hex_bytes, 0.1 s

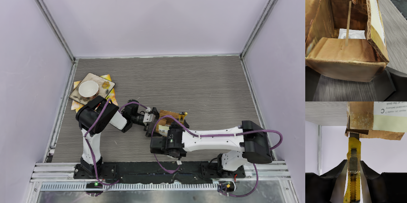R 103 780 350, 20 68 70, -97 5 23, 24. L 18 920 388, 96 18 -21, -23 10 -97, 81. Camera 956, -3 86 51, 100 3 0

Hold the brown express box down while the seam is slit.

84C8167BD7F87FD80BFFF800800800800800800300
